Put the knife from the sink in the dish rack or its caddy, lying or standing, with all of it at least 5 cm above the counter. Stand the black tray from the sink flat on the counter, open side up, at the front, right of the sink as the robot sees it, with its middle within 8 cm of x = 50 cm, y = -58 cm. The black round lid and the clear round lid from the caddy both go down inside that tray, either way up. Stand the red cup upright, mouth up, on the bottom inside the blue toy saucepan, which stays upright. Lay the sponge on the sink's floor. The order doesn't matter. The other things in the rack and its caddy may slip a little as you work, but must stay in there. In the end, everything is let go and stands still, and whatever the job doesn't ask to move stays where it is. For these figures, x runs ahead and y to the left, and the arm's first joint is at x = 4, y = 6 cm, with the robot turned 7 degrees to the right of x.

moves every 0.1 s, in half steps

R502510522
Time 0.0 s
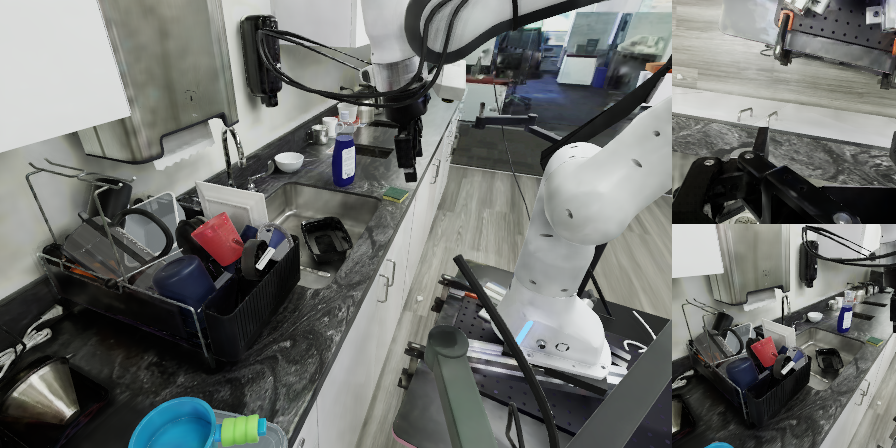C532 R542573414526596511473518406087e636493367

R503520544499502502500
R505532572499502504500
R506540592498502506500
R507544601498502506500
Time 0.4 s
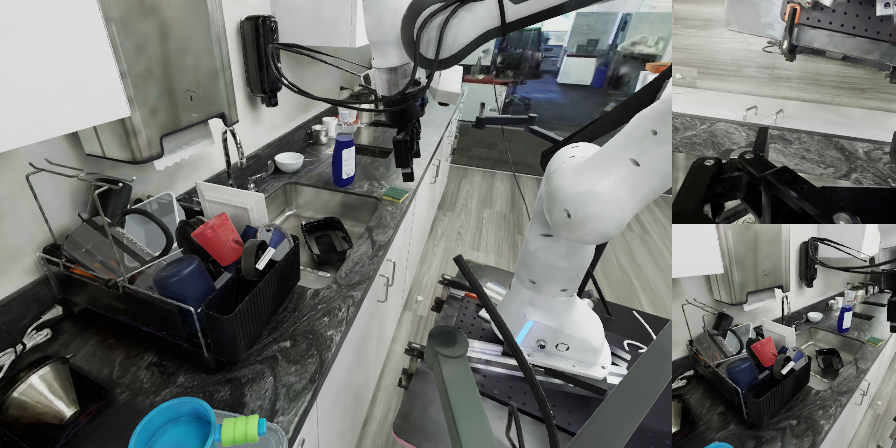C532 R542577423524597509470516406087e634492369

R509544602500502506500
R507542601500502506500
R507542601
R507542601500500506500
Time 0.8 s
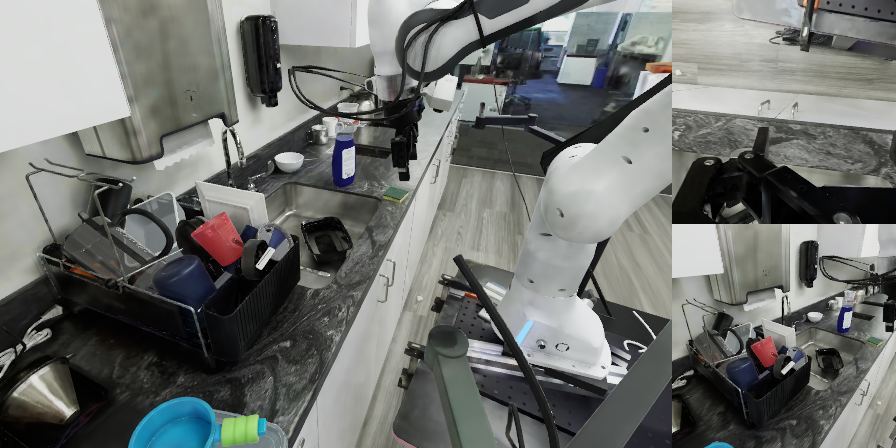C532 R543583436521597508467515407087e629490371

R509544602
R509544602498500506500
R509542602
R506540603499500504500
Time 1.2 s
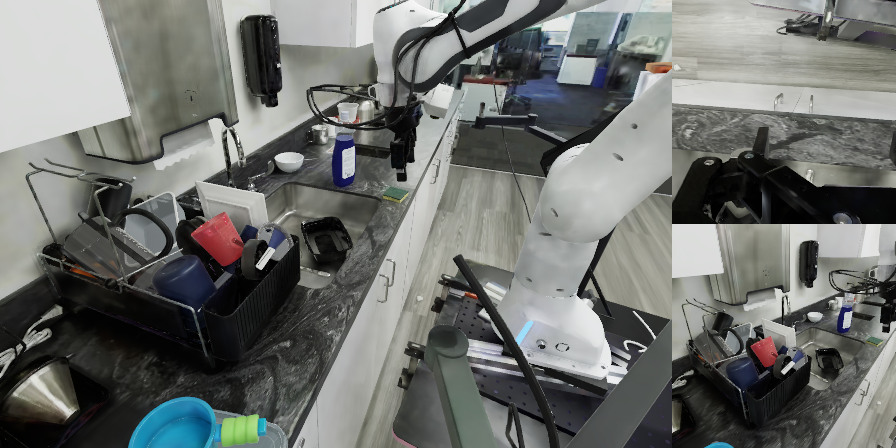C532 R544589448518598506465512407087e624488375

R505538607500500504500
R504536608500500504500
R503536610500500504500
R505538611500500504500
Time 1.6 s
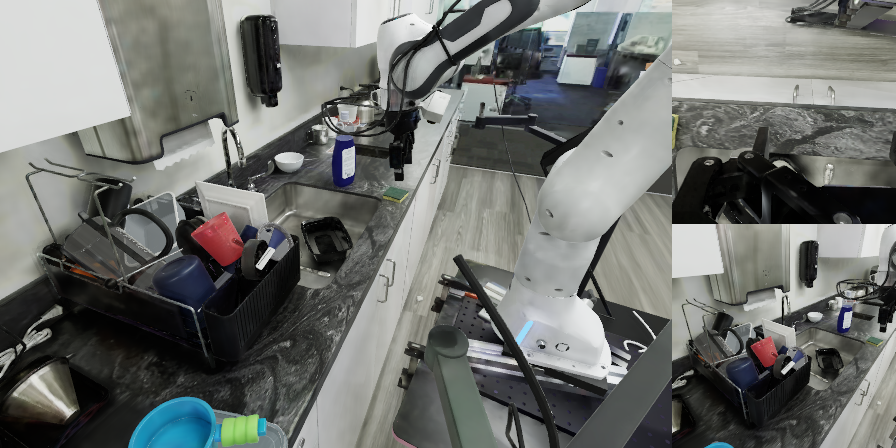C532 R545595461515599505463510408087e617486381

R505538611499500504500
R505538611499502502500
R503540610499502504500
R501540610
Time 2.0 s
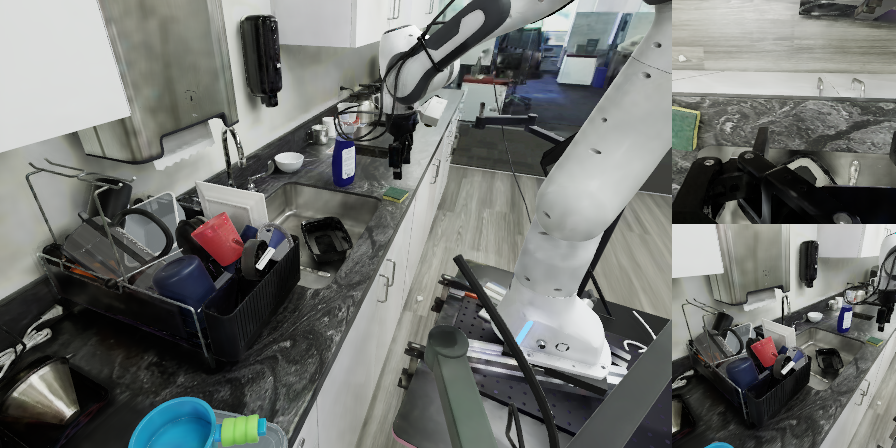C532 R547602476513599505461510408087e607485390

R500542607498502506500
R498542606497502507500
R498542606497502507500
R499542609497502507500
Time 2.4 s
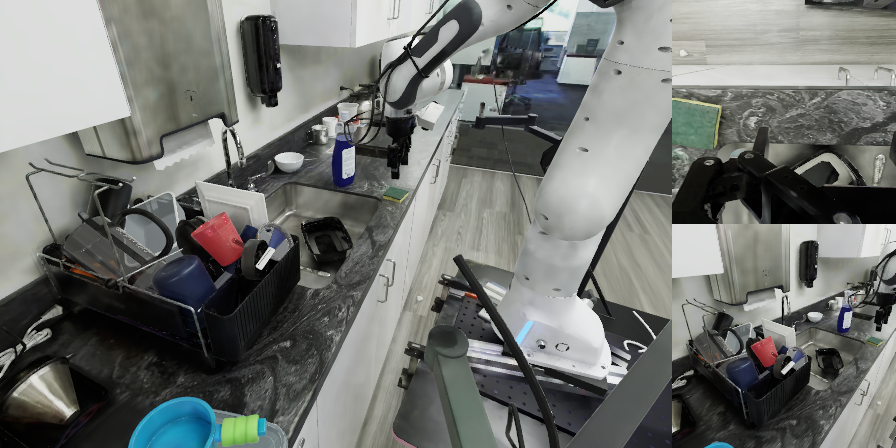C532 R548608490510599504459508409087e598487399

R499542609498502506500
R499542609498502506500
R501544610498500506500
R501544610498500506500
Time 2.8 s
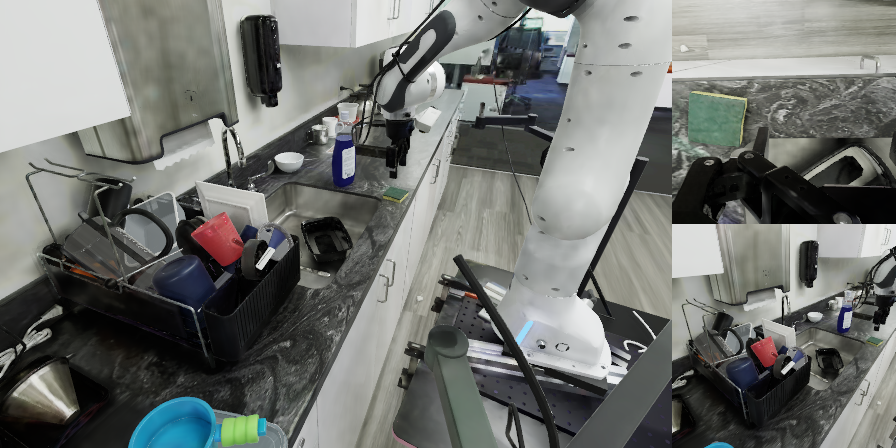C532 R549613503508600502457505410087e590490408

R504548608499502508500
R506550609499502508500
R508552608499502508500
R510552604500500506500
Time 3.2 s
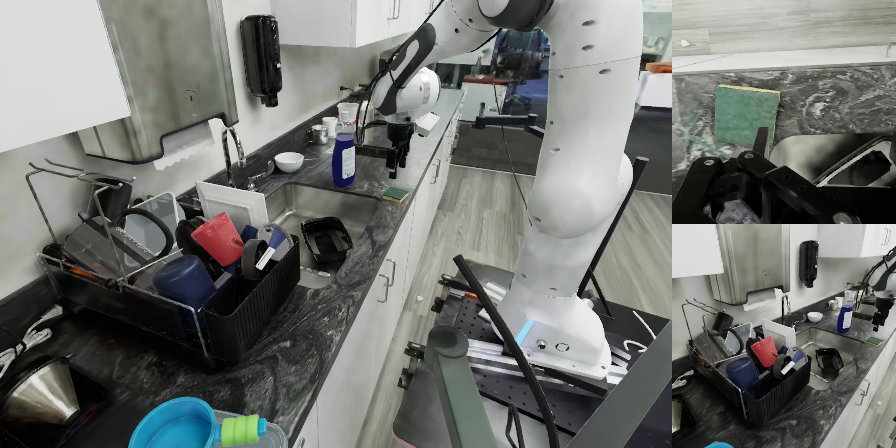C532 R551620516505600501455503411087e583496418

R509550595500500506500
R505546583500500506500
R501540571500500506500
R498530557500498506500
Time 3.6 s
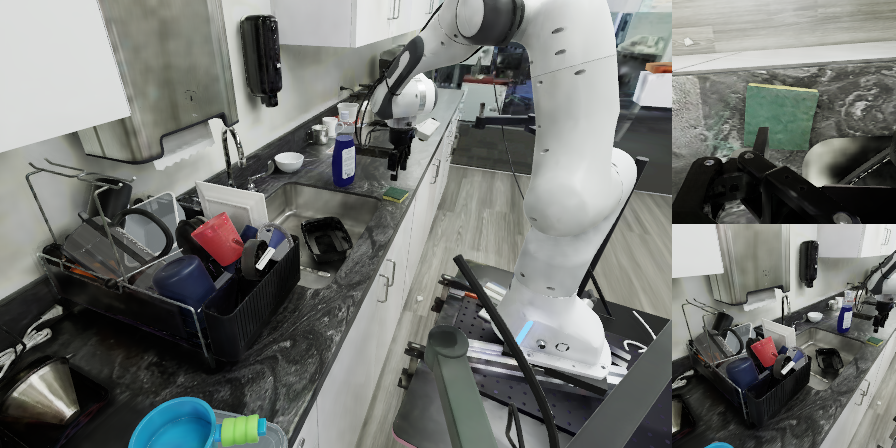C532 R553626525504600501454502411087e579501426

R497524548500498506500
R497518542500498506500
R497516535500498506500
R497514531500498506500
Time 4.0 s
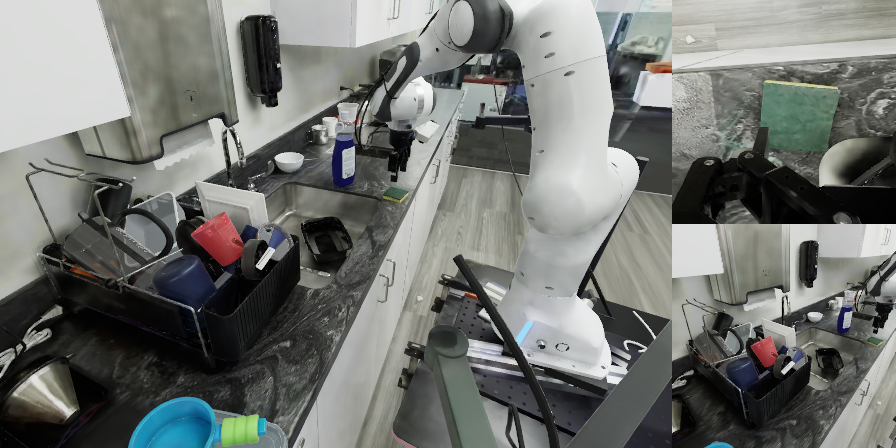C532 R554630531503600501454502411087e577505430

R498514527500500506500
R496512526500500506500
R496512526500498506500
R496510522500498506500
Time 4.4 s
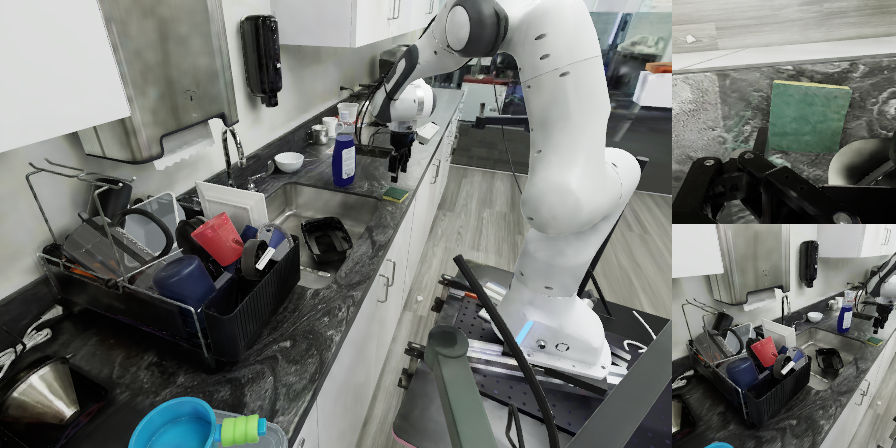C532 R555631533503600500453502412087e577506432

R495506518500498506500
R494504515
R491502512
R492500510
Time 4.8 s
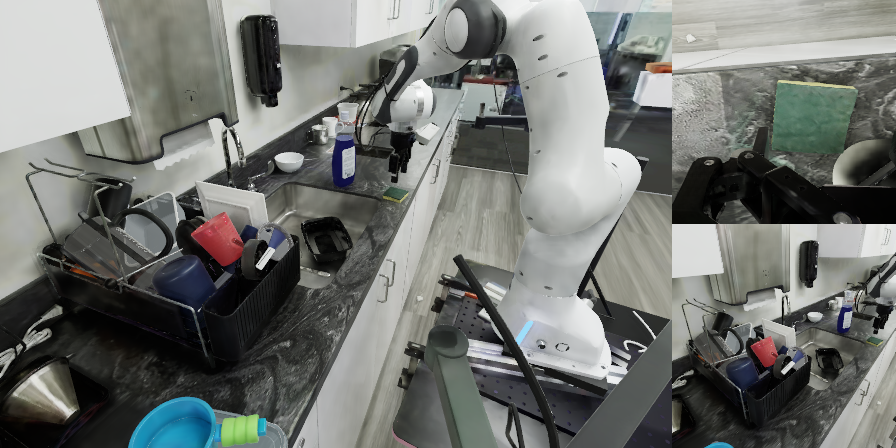C532 R555632534502600500453501412087e577507433

R492500510
R495500509
R498502506
hold
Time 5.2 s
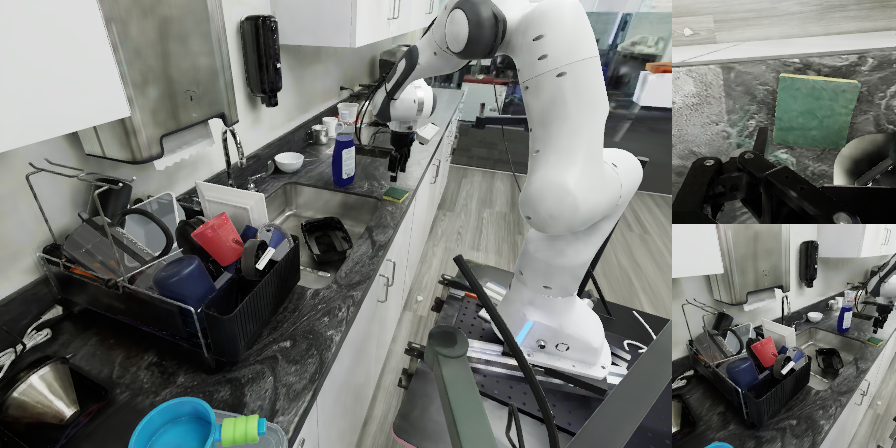C532 R554632535500600500454500411087e578508434

hold
hold
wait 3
R500524504500508500500
R499546508500514500500
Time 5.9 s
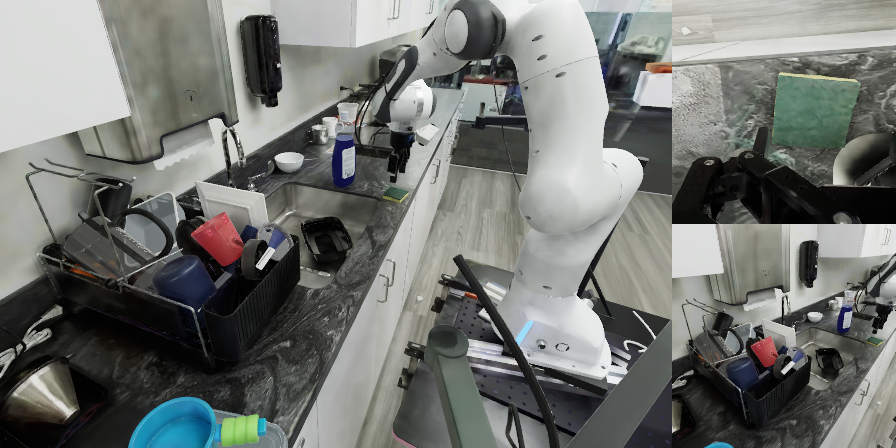C532 R554633535499600500453500412087e577508435

R500552511501516498500
R500558511501512498500
R498552510501510498500
R497544507501506498500
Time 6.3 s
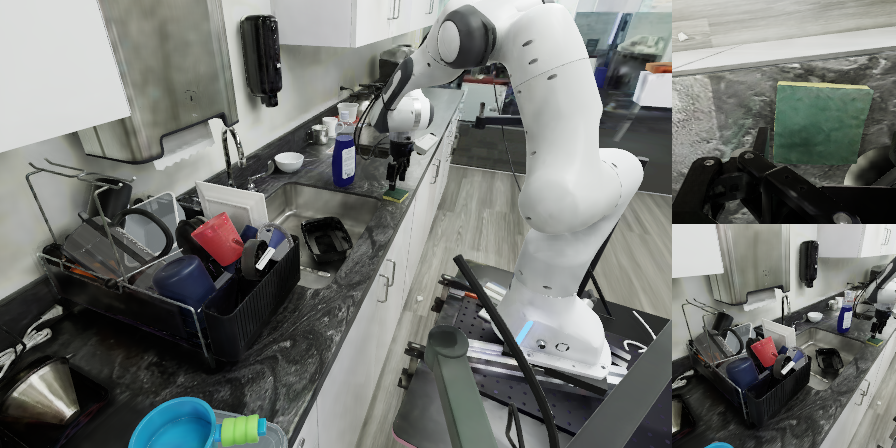C532 R554641535500600499450499413087e575512438

R499536508501506498500
R497524507
R497518507502506501500
R498516506502506501500
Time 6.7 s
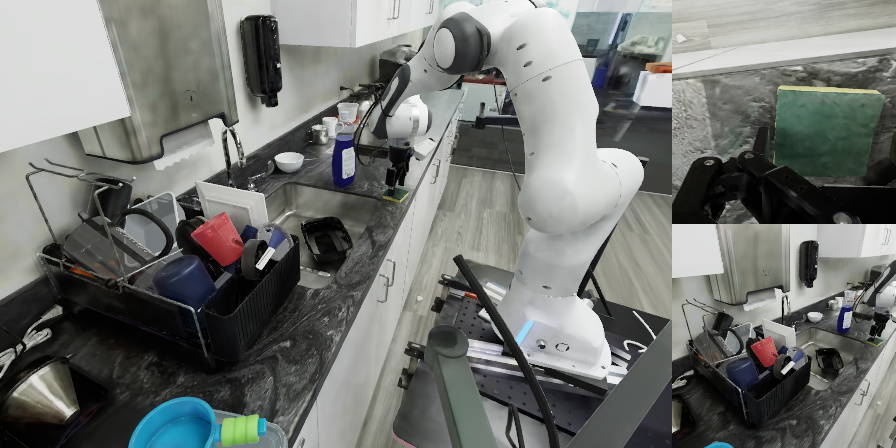C532 R554645536500600499450499413087e574514440

R499518504
R500520504
R499520504
R499516504
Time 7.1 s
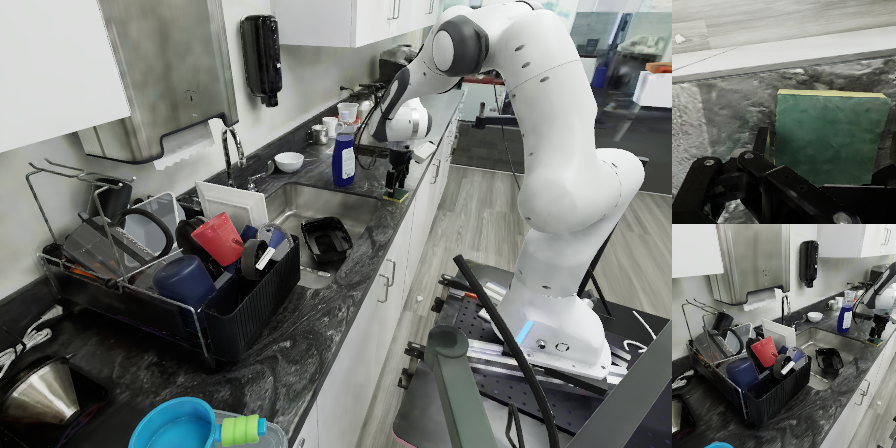C532 R554648536500600499449499414087e574516441

R499510504
R499504504
R499500504
R499500504
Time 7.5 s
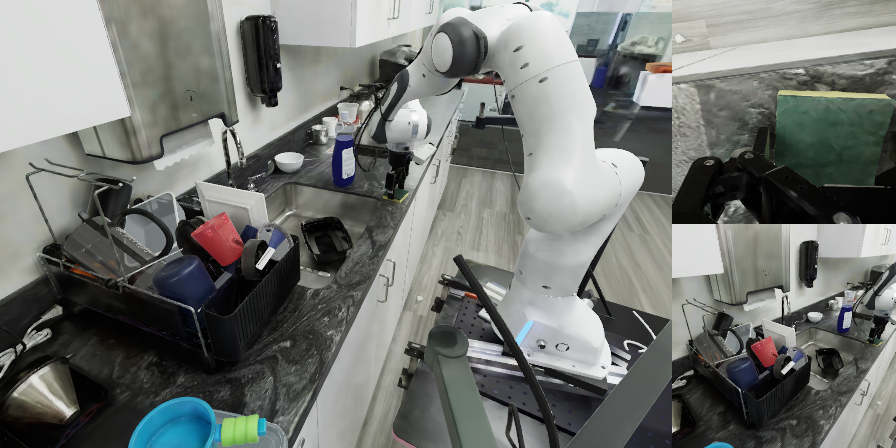C532 R554649536500600499449499414087e574516441

hold
hold
hold
hold
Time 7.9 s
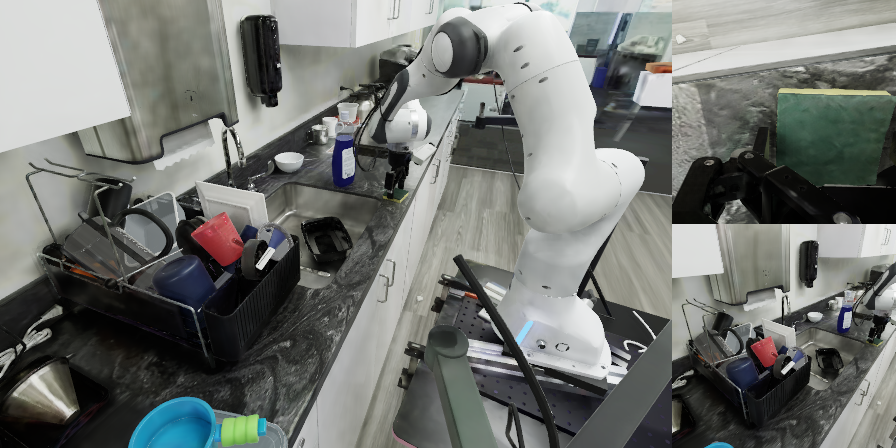C532 R554649536500600500448500415087e574516441

hold
hold
R502500501501498498460
R502500501501498498460
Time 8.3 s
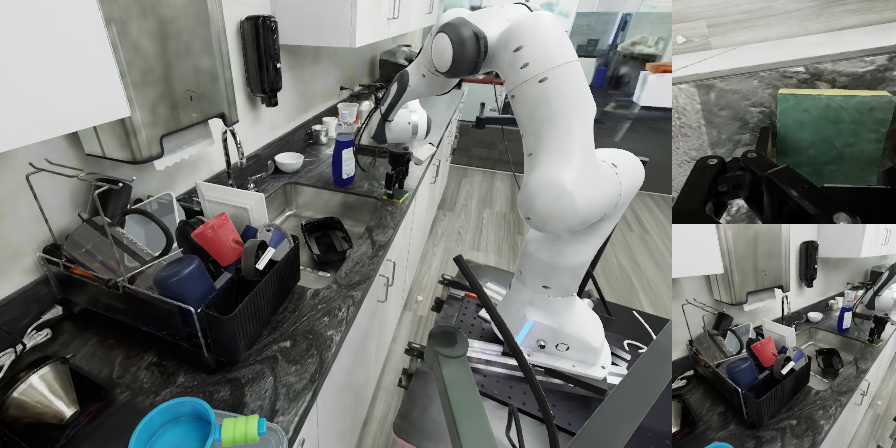C532 R554649536500600500448500415080e574516441

R502500501501498498460
R502500501501498498460
R503500499501498498460
R503500499501498498460
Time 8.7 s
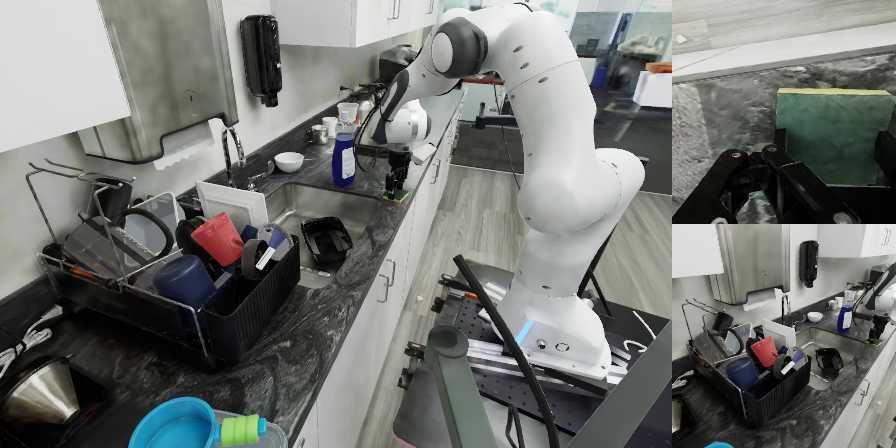C532 R554649536500600500448500415065e574516441

R503500499501498498460
hold
hold
hold
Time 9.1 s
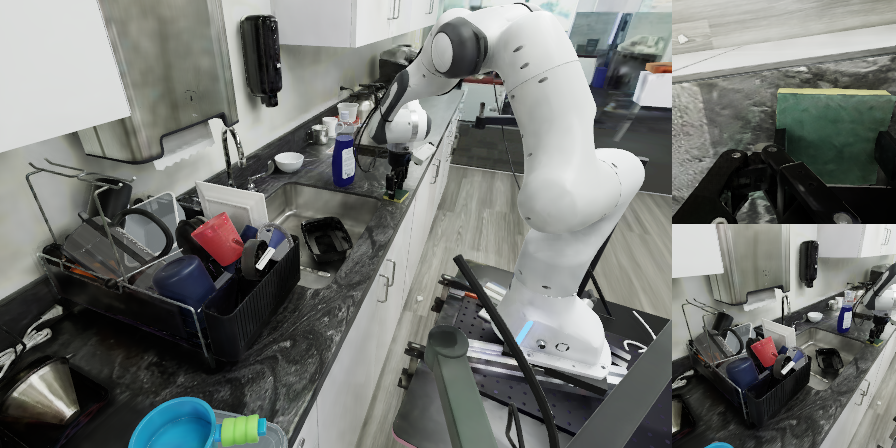C532 R554649536500600500448500414065e574516441

hold
R499484497
R499468497
R484442485
R471416474497500501490
R451422454495500502490
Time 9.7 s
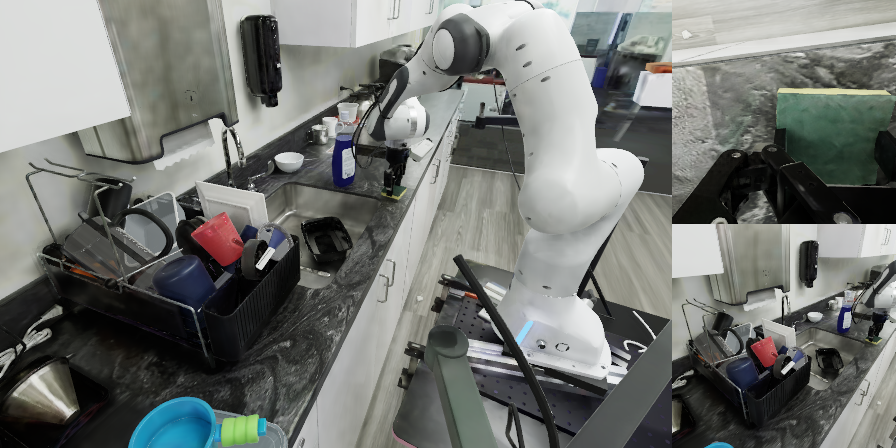C532 R551644537500600502449502414065e574514439

R437440434490500503490
R434462421489498500490
R432480414489498500490
R432486414489498500490
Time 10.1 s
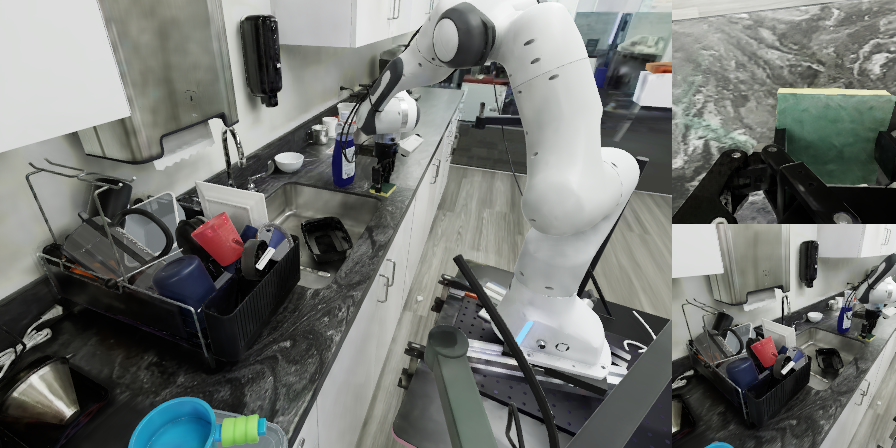C532 R541640530499600500451500413065e572511435

R432488414489498502490
R433486417489498502490
R435482418489498502490
R435482418489500500490
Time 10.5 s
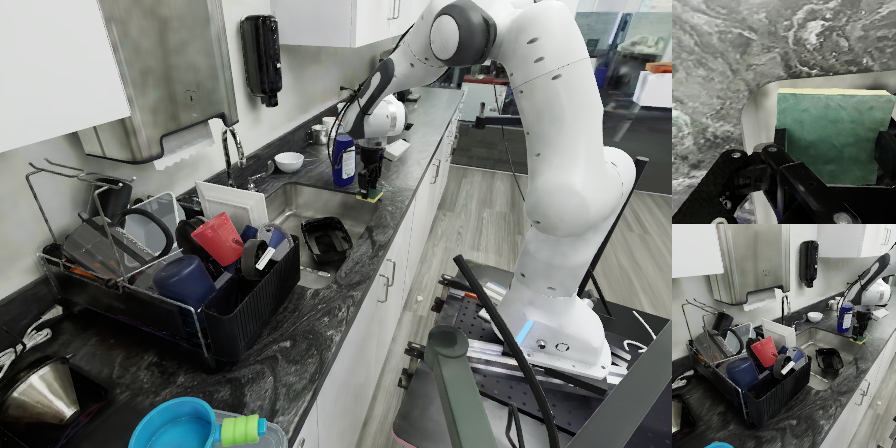C532 R527641520498600497453496412065e569510431

R435482418487500499490
R433482417487498499490
R434482420489498500490
R434482421489498500490
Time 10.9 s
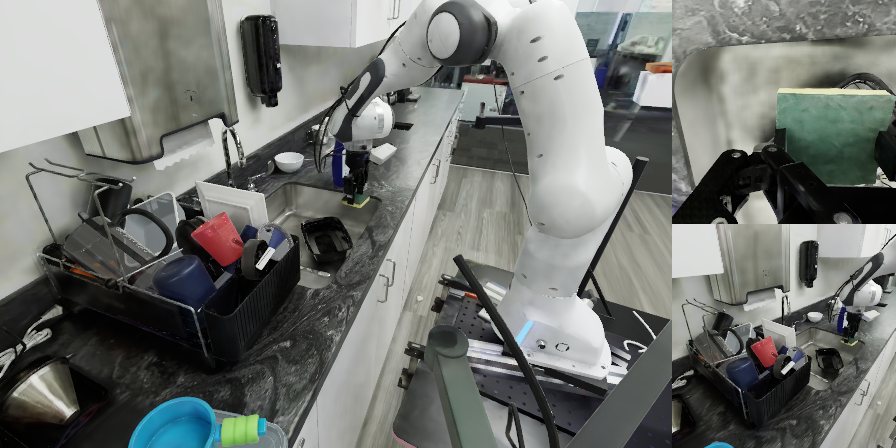C532 R515641510498600493455493411065e566510429

R435482422489498500490
R435482424489498500490
R434482426489498500490
R431482427489500502490
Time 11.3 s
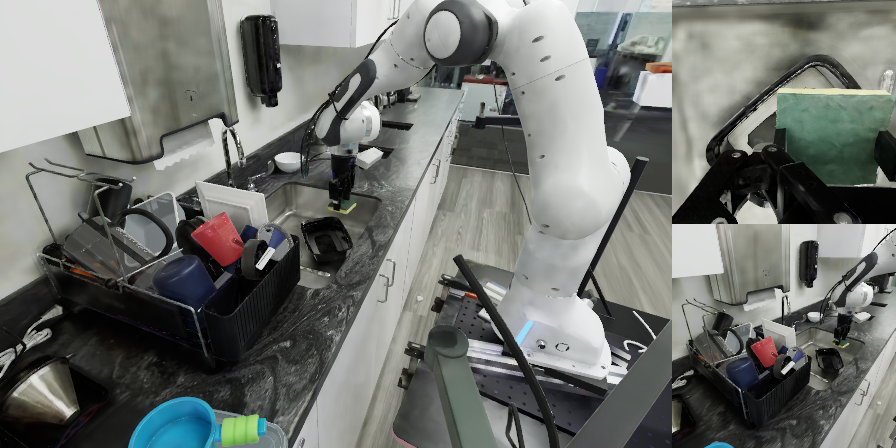C532 R506641502498600491457491410065e563510426

R431482429487500501490
R428482430487500501490
R426484431487500501490
R423488432489500502490
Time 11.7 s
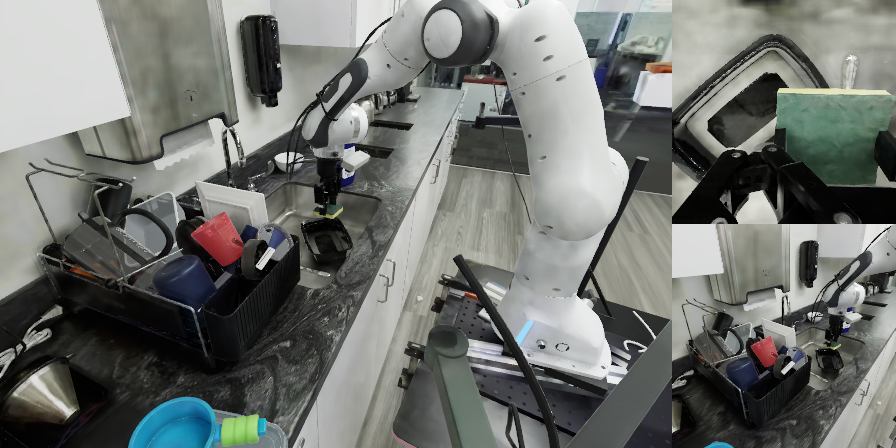C532 R493640491497599488459488410065e561510424

R421492432487500501490
R419496433487500501490
R418498435487500501490
R417504437487500501490
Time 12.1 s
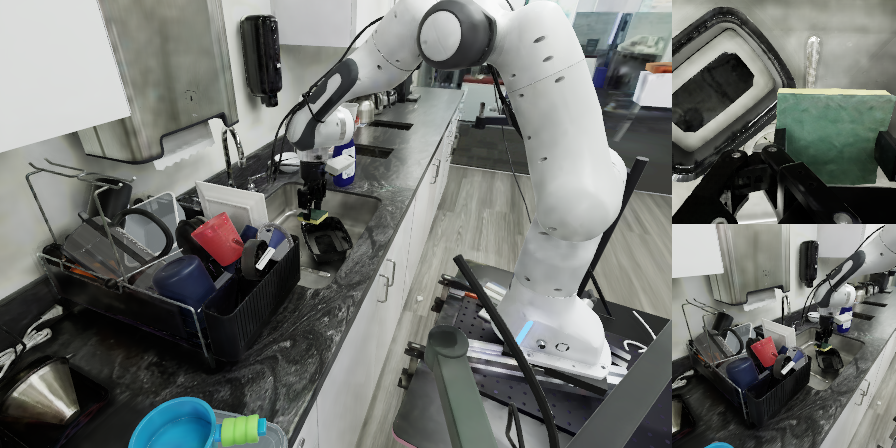C532 R482640481497599485461485409065e557511422

R417508437487498501490
R417512437485498501490
R418522439485500501490
R421532444487500499490
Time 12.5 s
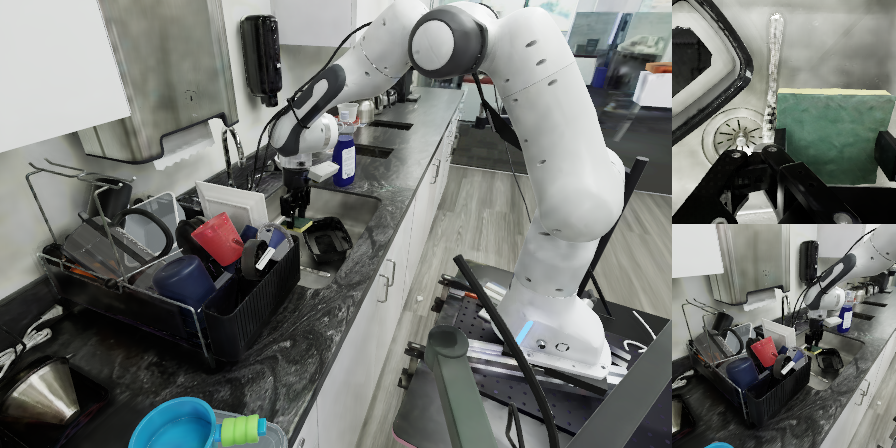C532 R471642472497598482464482409065e553515421

R422540447487502499490
R432558455489502500490
R439572462490502498490
R447580471492504499490
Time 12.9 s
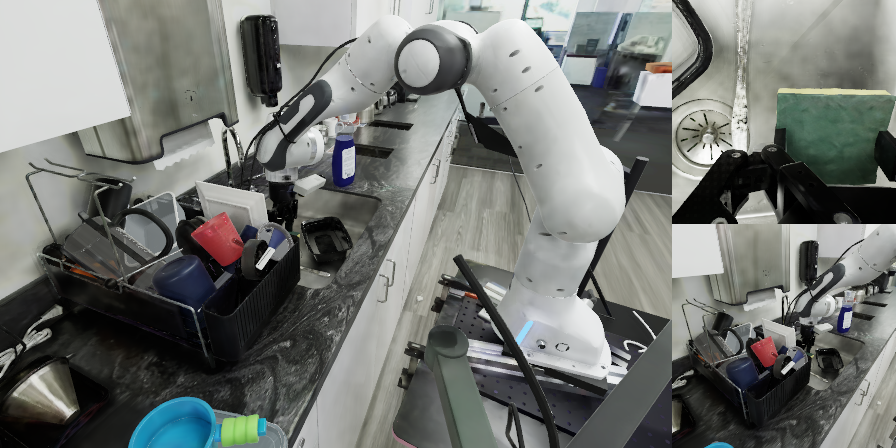C532 R462650465498598480465480409065e547522422

R452588480494504500490
R454594485495504502490
R458590486495504502490
R467590492497504503490
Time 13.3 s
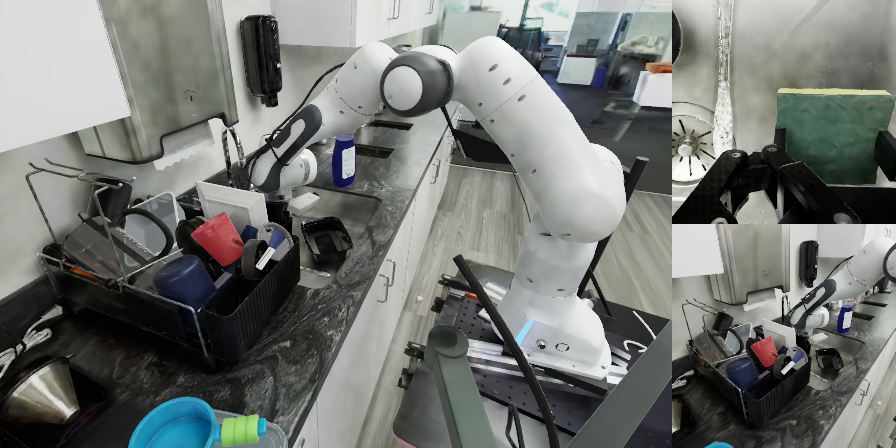C532 R458664463499598479465480409065e542532423

R472582494497504503490
R478566496497506503490
R482554495495506502490
R484544496495504502490
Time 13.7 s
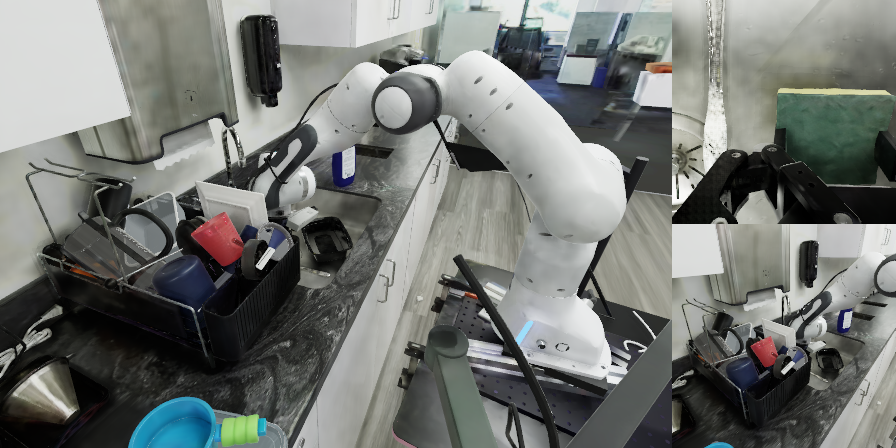C532 R457674462499598479464480409065e539539425

R486536497497504503490
R487530495496504505490
R489526496497504503490
R489516496495504502490
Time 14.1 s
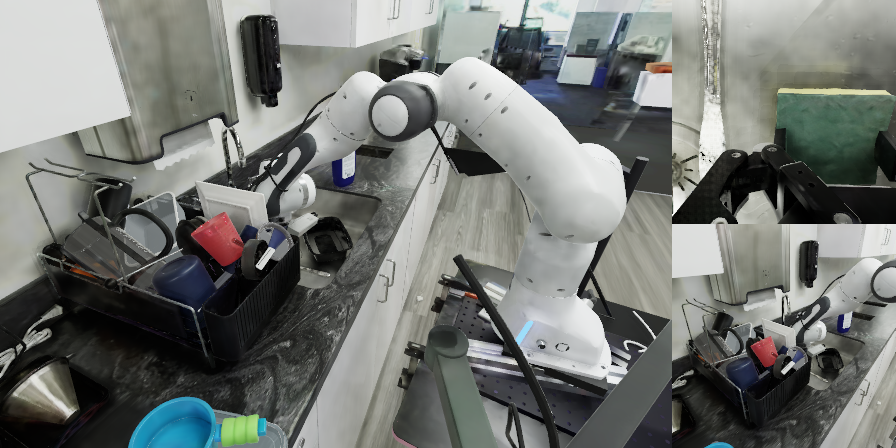C532 R457679462498598479464480409065e538543425

R491514496495504502490
R491514496495504502490
R493518495495504502490
R493518495495502502490
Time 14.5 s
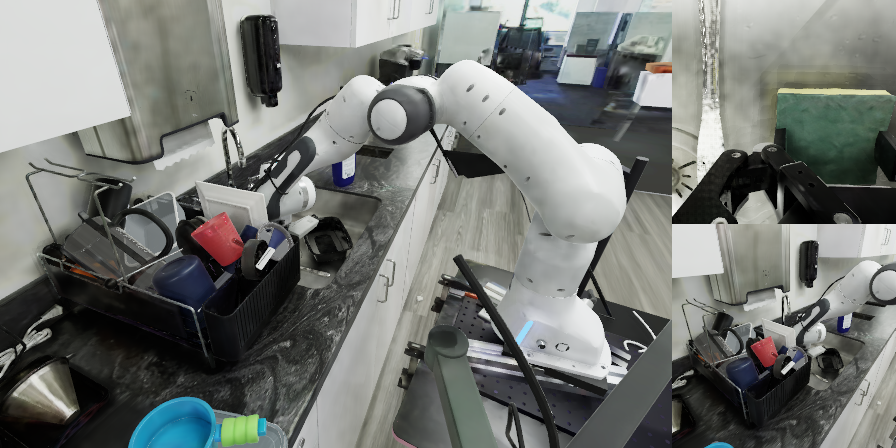C532 R457681462499598479464480409065e537544425

R491514495496502505490
R491508496496502505490
R491502496496502505490
R493500495495502502490
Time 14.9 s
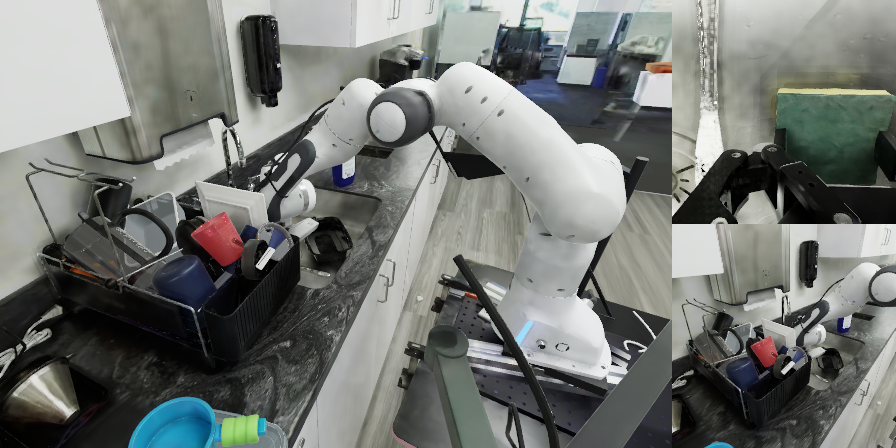C532 R457683462498598480464480409065e537545426

R493498495495502502490
R493498495495502502490
R493498495
R497500497
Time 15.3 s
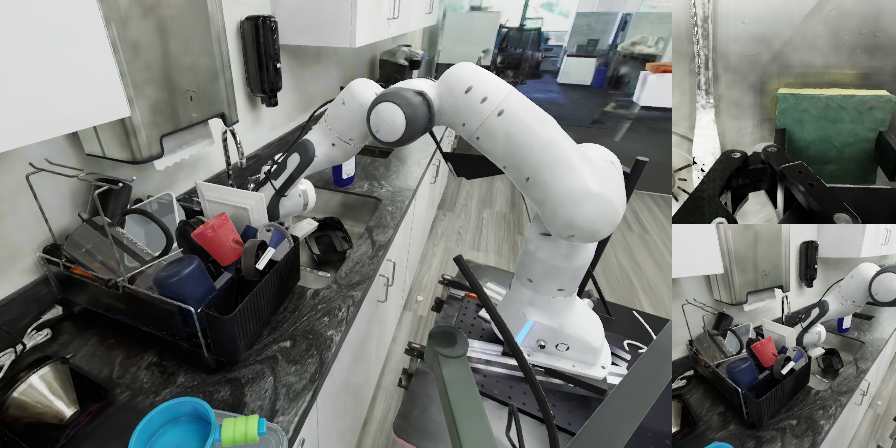C532 R456683462497598479463479410065e537545426

hold
hold
hold
hold
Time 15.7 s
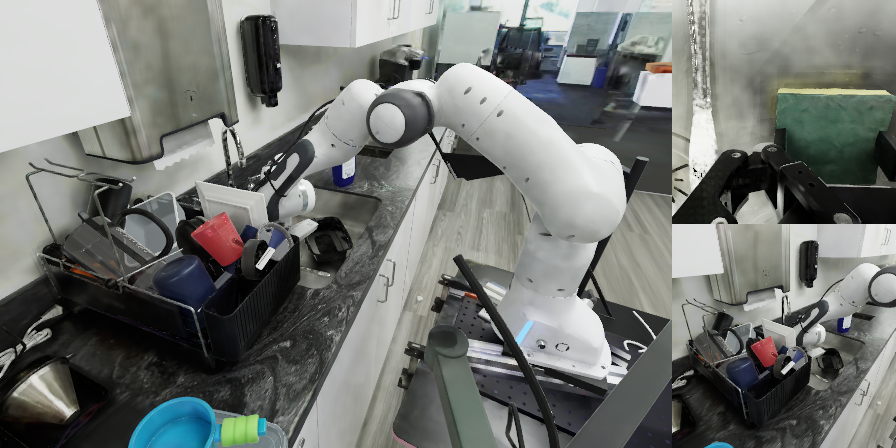C532 R456683462496597478463478410065e537546426

hold
hold
hold
hold
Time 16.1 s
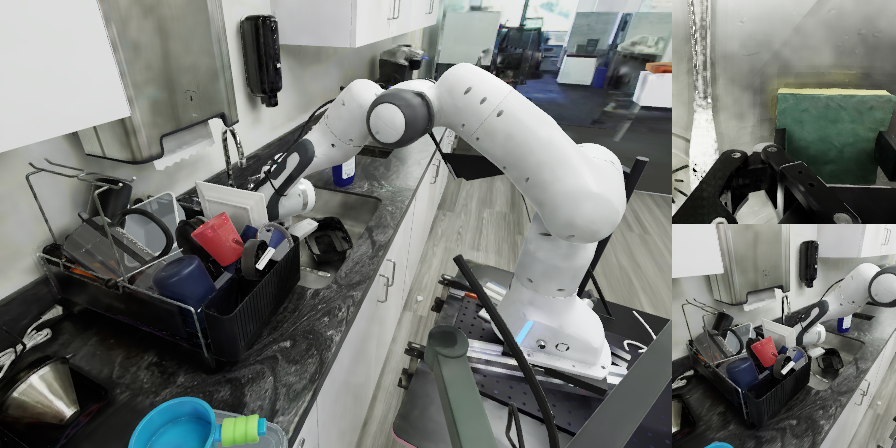C532 R456683462497597477463478410065e537546426

hold
hold
R500500500500500500519
R500500500500500500519
R500500500500500500519
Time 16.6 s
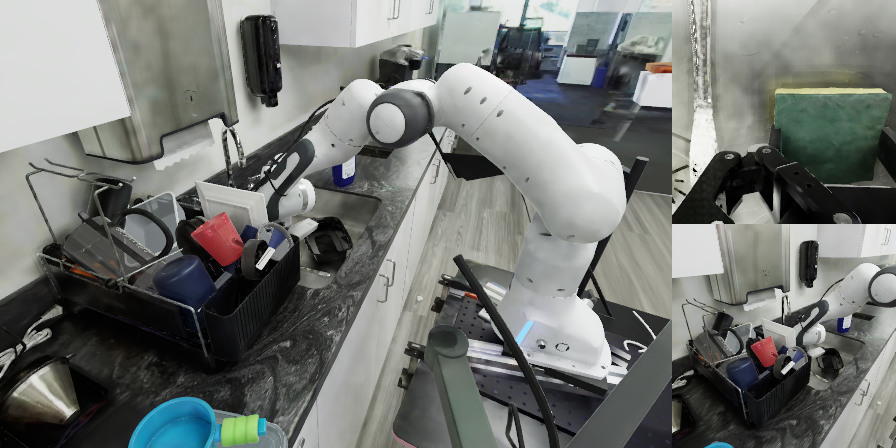C532 R456683462497597477463478410075e537546426

R500500500500500500512
hold
hold
hold
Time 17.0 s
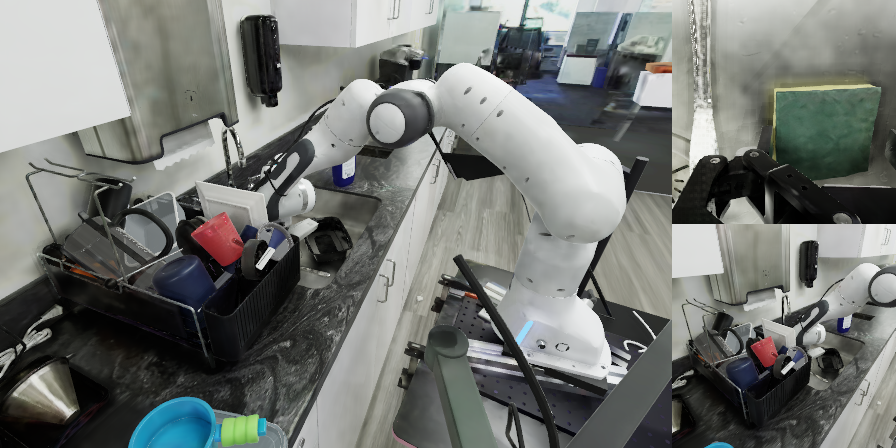C532 R456683462497597477463478410083e537545426

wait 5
R504456501
R509414504
R527372512
R551342519
R581358524507490498462
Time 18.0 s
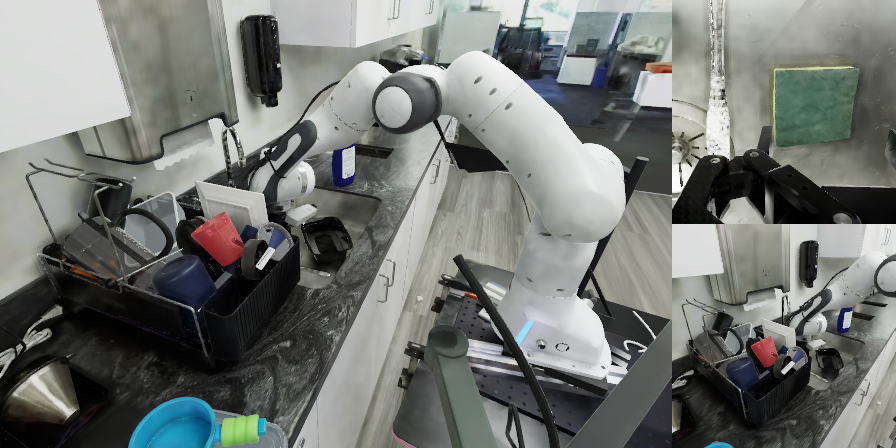C532 R456669465495597477464477410082e540537425

R602384526515480495462
R617428525524468492465
R620458522531462492475
R617478525536456494485
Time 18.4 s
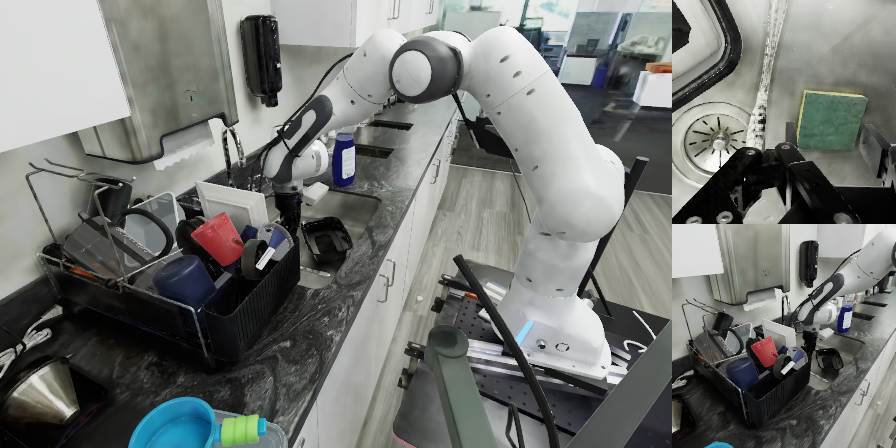C532 R468658471499599485477485404048e547524424

R615486529538454495495
R613484530540452496500
R608480530539452498500
R583478519530466499500
